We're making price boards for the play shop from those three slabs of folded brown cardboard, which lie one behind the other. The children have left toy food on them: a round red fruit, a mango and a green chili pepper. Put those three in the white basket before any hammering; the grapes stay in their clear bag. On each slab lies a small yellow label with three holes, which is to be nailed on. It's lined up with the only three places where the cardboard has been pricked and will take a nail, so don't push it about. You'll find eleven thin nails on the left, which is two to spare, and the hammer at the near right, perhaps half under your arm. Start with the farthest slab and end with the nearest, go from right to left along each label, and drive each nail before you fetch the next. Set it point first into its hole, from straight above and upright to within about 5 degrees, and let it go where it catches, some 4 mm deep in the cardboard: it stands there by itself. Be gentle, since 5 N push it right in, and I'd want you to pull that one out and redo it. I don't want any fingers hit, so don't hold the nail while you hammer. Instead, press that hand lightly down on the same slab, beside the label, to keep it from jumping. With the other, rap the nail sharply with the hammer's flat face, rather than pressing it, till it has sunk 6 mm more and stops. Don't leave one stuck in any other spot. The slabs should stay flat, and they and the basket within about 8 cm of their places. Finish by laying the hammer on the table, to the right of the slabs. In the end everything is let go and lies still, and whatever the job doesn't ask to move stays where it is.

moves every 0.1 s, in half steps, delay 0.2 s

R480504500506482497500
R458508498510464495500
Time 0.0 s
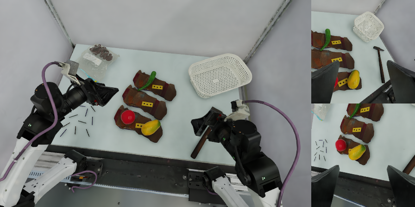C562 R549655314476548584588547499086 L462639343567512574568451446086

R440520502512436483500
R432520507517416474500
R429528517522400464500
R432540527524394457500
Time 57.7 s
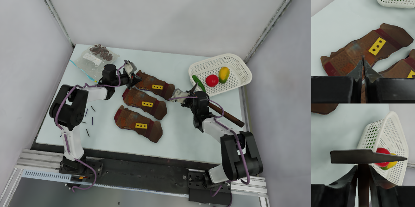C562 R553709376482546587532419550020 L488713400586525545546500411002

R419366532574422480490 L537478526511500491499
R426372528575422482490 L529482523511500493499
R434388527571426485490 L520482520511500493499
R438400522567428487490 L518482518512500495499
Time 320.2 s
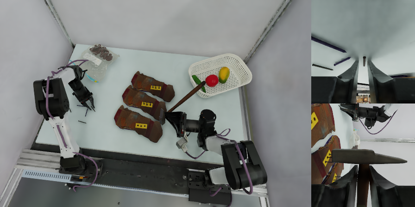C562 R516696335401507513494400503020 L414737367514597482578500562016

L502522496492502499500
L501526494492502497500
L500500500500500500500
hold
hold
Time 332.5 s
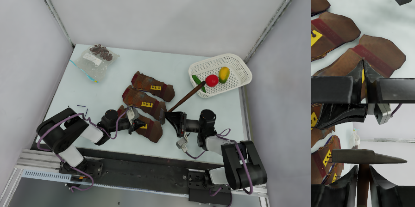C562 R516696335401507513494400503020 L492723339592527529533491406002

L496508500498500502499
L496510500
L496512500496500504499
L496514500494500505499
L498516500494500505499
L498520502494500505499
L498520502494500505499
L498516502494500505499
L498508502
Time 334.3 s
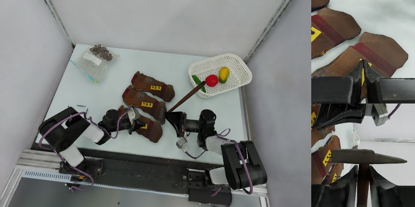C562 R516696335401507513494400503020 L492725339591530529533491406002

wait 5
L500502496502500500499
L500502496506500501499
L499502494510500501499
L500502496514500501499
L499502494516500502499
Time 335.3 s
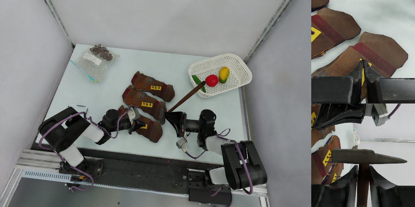C562 R516696335401507513494400503020 L492725339591530529532491406002

L499500494518498502499
L497500494514498501499
L496500496510496501499
L496500496508496499499
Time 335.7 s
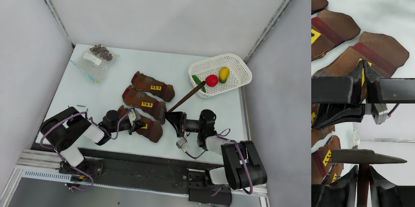C562 R516696335401507513494400503020 L492725339591529529531497405002

L496500496506496499499
L496500496506496499499
hold
hold
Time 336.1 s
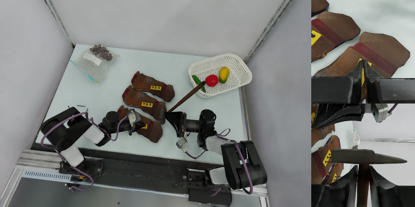C562 R516696335401507513494400503020 L492725338591528530531499405002

hold
hold
hold
hold
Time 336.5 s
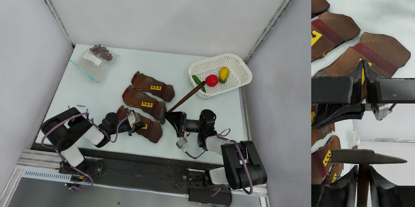C562 R516696335401507513494400503020 L492725338591527531532500405002

hold
L500502500
L500504500
L500504500
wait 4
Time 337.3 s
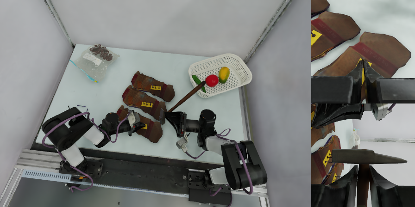C562 R516696335401507513494400503020 L492725338591527531532500405002

L500500500498500500529
L500502500498500500529
L500502500498500500524
hold
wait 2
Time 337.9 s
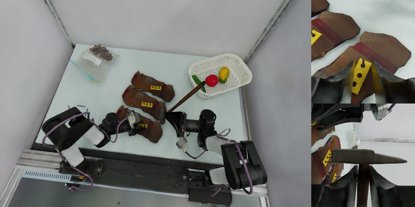C562 R516696335401507513494400503020 L492725338591528531532500405030

hold
L496492502502500500500
L492484501504500498500
L488470501507500493500
L486452499511500491500
L484436500517500486500
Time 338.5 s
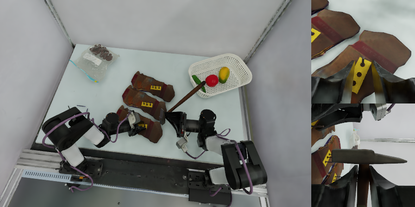C562 R516696335401507513494400503020 L491726337591528531532500405030

L488426499520502484500
L492436499519504486500
L498448498517506488500
R478502504500498500490 L493464509513506493500
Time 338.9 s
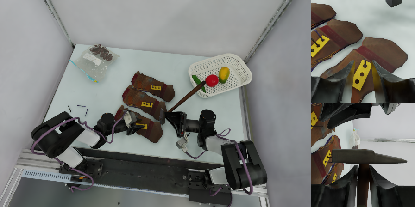C562 R516696335401507513494400503020 L489718338592521534534504406030

R459504508 L488476517512506495500
R441504516500496500490 L479496530508508501500
R432504521500496498490 L478514536504510504500
R435496531504498500490 L482530536501512508493
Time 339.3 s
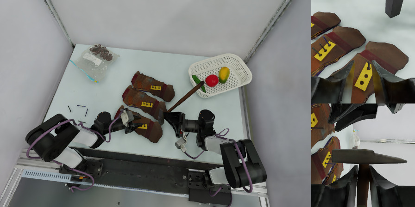C562 R514697335401507511493400503020 L487714340592517534534507406030

R437492535 L486542536497512510493
R437496533504502500490 L491538527495514509487
R437498531502502500490 L492536523497512508492
R445498528502502500490 L493534513495512507488
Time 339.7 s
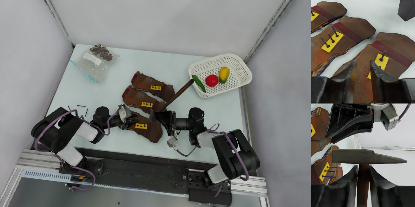C562 R504698337401508506492400503020 L483721346592523533533505406023

R453502527504502500490 L496532504494510505493
R466510524 L500526500496510502495
R474514521 L502522500496508502500
R484516516 L502512504
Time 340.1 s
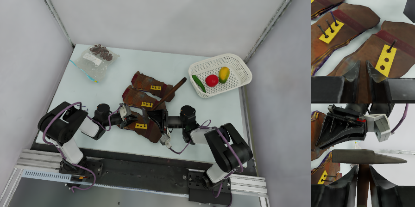C562 R496700339401509505491400503020 L481727348591529529530502405009

R487514513504504504490 L502512504498502500500
R491502513507502505490 L500512504
R491494511507502505490 L500512502
R493490507506502503490 L498510504
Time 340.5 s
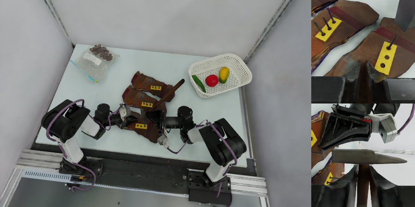C562 R494704340401511505490401504020 L481729347592528527528501404009

R493488507506502503490 L498512502494500505500
R493490507 L498510502494500505500
R493490507 L498512504494498505500
R492492505 L498512502494498505500
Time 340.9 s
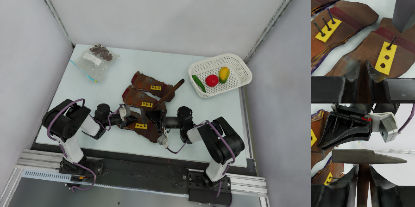C562 R494705340401510506490401503020 L481729348592528527527502404009

R494494505 L498510502
R497496506 L498510502
R498498504 L498510502
L498510500
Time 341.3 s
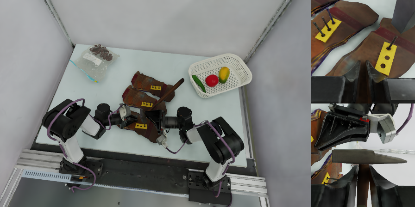C562 R493704340401509506491400501020 L481729348592528526527501404009

L498510500
L498510500
L498510500
R503456492519498510490 L498510500
R504410483538498520490 L498510500
R507366475551498527490 L498510500
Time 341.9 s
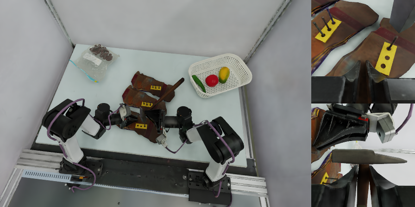C562 R493703341401508507492400501020 L481729348592528526527501404009

R514336464555498529490 L498510500
R508450477519498510490 L498510500
R500582496483500490490 L498510500
R498722498443500470490 L498510500
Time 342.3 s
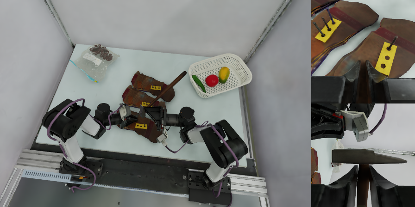C562 R494684339400494507504403477020 L481729348592528526527501404009

R503802494417500456490 L498510500
R507638487460500478490 L498510500
R505452491508500503490 L498510500
R507428489508500503490 L498510500
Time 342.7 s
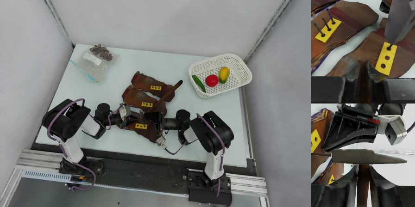C562 R492711341400506506494400498020 L481729348592528526527501404009

R507440489508502503490 L498510500
R507476489 L498510500
R507512491494502497490 L498510500
R507516489492500497490 L498510500
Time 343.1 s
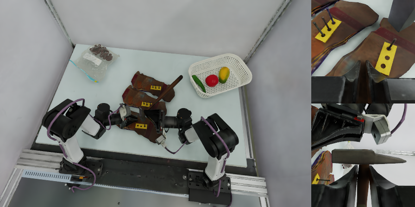C562 R492702341400503506497400491020 L481729348592528526527501404009

R507514489494500497490 L498510500
R505512491494500497490 L498510500
R504506496 L498510500
L498510500
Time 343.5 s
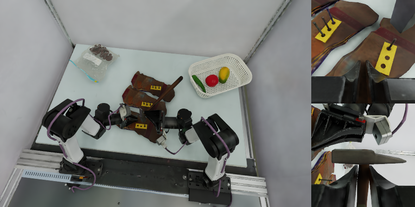C562 R493703340400504506496400494020 L481729348592528526527501404009

R502494500 L498510500
R502492500 L498510500
R500490500 L498510500
R500492500 L498510500
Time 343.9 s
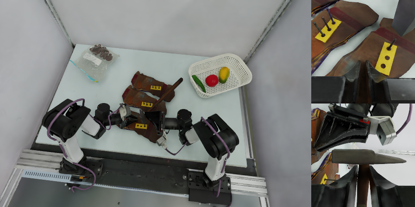C562 R493705340400505506495400496020 L481729348592528526527501404009

R500496502 L498510500
L498510500
L498510500
L498510500
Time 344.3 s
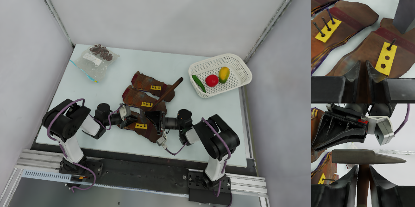C562 R493704340400505506495400495020 L481729348592528526527501404009

R510488499 L505488510506500497500
R520478496500502500490 L512464519517502492500
R541468490496504498490 L517430526529504487500
R561462488494506499490 L519396532540504480500
R573474488490506497490 L507390533540502482500
R573492484485506495490 L495394533541500486500
R558514482481502496490 L450434543521472504500
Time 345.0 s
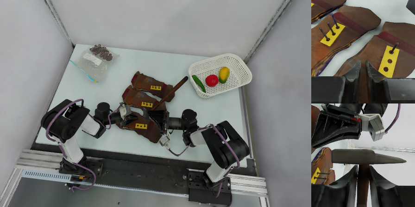C562 R501695339401503511496400493020 L482723350593523529528507404009

R546524481481500496490 L407476554498446520500
R533526485483498496490 L373508539475416535500
R523522488486496497490 L355536517458398544500
R513516489490496497490 L366538490452398539500
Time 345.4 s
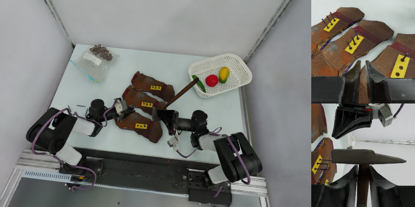C562 R508695337401505515495400498020 L476714357588522543540515410009

R507514489494494499490 L381532478449402531500
R503514492494494499490 L397526472448408519500
R503512492496494498490 L407510477451412511500
R503512494496496498490 L418494484454414503506
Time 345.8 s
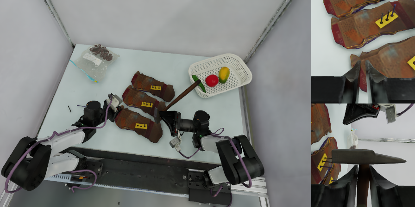C562 R510696336401506515494400501020 L457715356552547571577511437009

R504512496 L426488483455416497505
R502510496 L432488483453418491506
R502508496 L434490483452420487500
R500508496 L438496484450420481500
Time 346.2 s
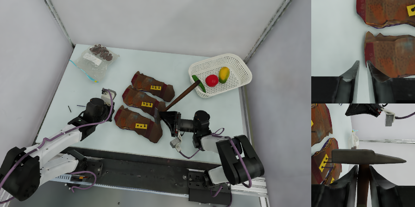C562 R510696336401506514494400502020 L447714355523564573595503468014

R500506498 L438500484447420477500
R500504500 L438502486449420473500
R500504502 L440502488451422471500
R500504502 L441504490454424466500
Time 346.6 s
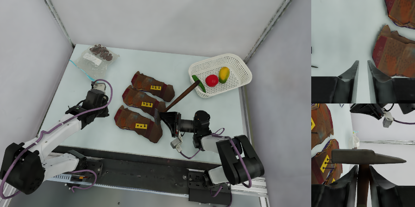C562 R510697335401506512494400502020 L438713354503581559600492505015

L445506490456426462500
L445510492457426458500
L447510493459426456500
L441516494463428454500
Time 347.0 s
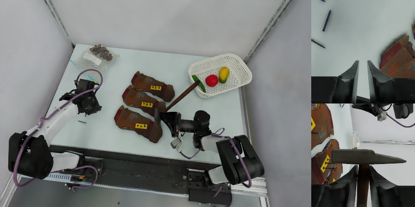C562 R510697336401507512494400502020 L428714354495591541590486541015

L439520494467428455500
L439524492471434457500
L443526492476438460500
L449528489478452466500
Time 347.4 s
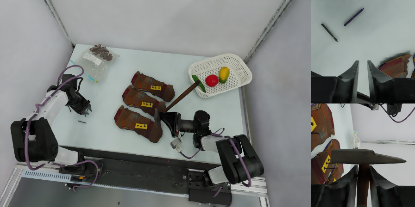C562 R510697336401507512494400503020 L416718353501598521564483575015

L450528487481460472500
L460530486484472480500
L468530485486480483500
L483528488487488487500
